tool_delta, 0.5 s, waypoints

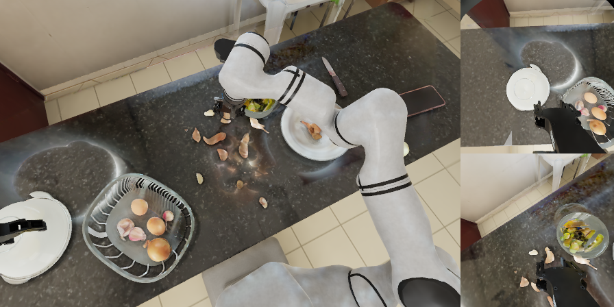R -7 587 357, -10 95 29, 99 14 -10, 52. L -438 502 11, -7 100 5, 92 4 40, 61. Camera 645, 0 93 36, 100 0 0

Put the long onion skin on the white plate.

R499498538500500499501 L500500500500500500501
